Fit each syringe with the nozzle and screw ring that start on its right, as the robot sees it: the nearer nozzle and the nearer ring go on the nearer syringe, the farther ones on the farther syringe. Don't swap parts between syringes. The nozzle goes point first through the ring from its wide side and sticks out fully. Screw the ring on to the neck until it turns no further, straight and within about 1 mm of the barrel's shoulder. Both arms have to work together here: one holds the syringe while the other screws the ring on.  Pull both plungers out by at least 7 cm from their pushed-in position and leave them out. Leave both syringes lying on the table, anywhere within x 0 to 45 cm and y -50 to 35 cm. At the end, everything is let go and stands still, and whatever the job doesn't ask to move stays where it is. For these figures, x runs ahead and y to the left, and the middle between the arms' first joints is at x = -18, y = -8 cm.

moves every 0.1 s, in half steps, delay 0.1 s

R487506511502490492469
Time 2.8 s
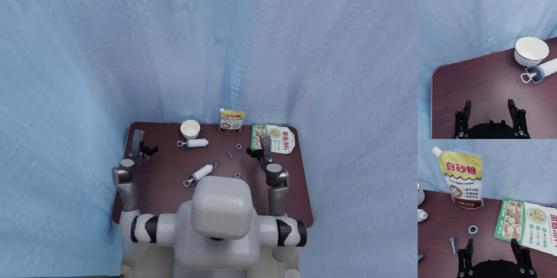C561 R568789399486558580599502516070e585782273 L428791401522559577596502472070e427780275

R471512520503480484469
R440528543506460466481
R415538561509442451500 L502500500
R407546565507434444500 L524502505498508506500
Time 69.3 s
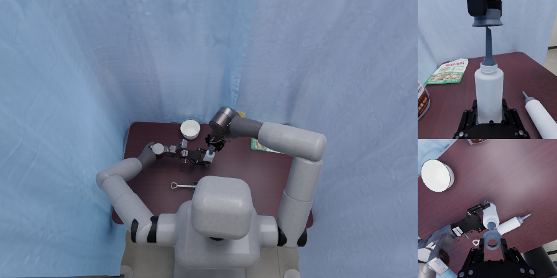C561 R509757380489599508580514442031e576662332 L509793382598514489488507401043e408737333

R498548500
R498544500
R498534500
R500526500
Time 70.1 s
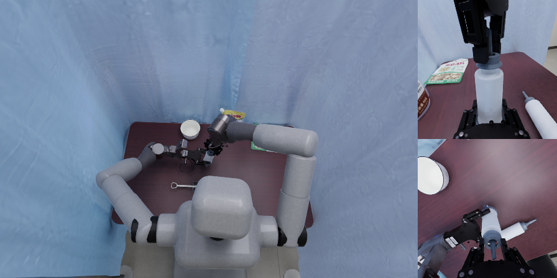C561 R509770381489599508580514442031e574666336 L509793382598514489488507401043e408737332

R500506500496516500500e505514510
R498502498494534502500
R500502500494546504500
R500502500494552504500
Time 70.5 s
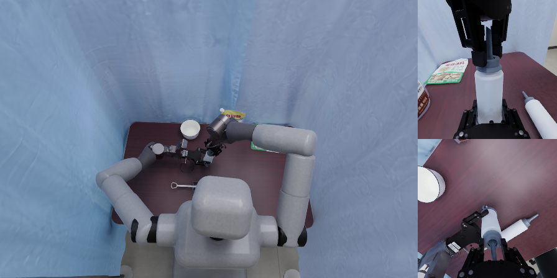C561 R509771381490599508569513429031e574668337 L509793382598514489488507401043e408737333

R500502500494554504500
R500502500494554504500e523528517
R500502500494554504500e527532519
R498502498492552506500
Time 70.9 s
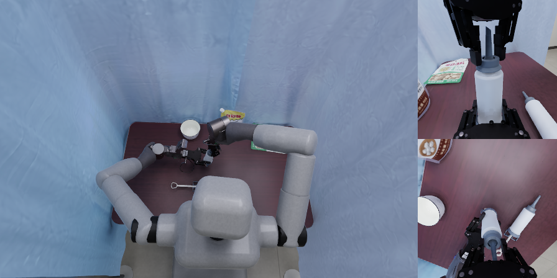C561 R509771381490599508535511407031e576671339 L509793382598514489488507401043e408737333

R498502500494546506500
R498502500494544506500
R498502500494542504500
R498502500496540504500
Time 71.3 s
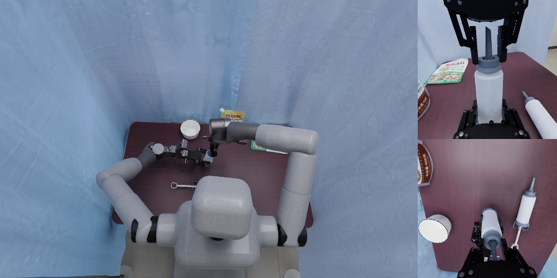C561 R509771381490599508501508400031e579675341 L509793382598514489488507401043e408737333

R498502500496538504500
R498502498494536504500e498500500
R498502500494536504500e492488494
R500500502498536502500
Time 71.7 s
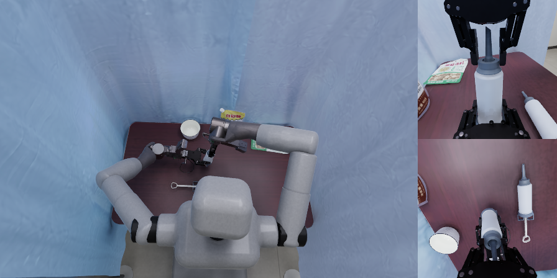C561 R509771381489599508476505403031e581679343 L509793382598514489488507401043e408737333

R500500502498536502500
R498500500496536504500e479468485
R500500502496536504500e469454478
R500498502498536502500
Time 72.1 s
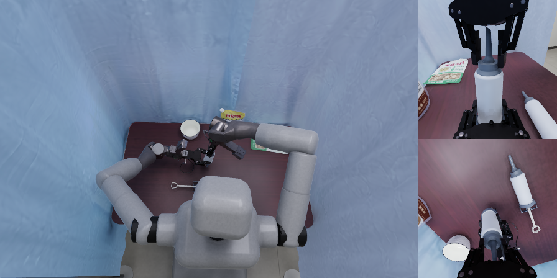C561 R509772381489599508448501415031e579675341 L509793382598514489488507401043e408737332

R500498502498536502500
R500498502496536502500
R500498502496538502500
R500500502496538502500e498498498
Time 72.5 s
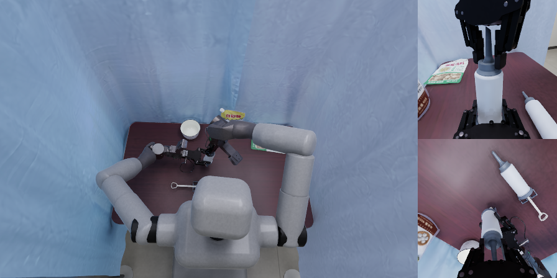C561 R509772381489599508426497433031e574668338 L509793382598513489488507401043e408737332

R500498502496544502500e508506504
R498500500494548504500
R500500500494554504500
R500500500496560504500e512504501
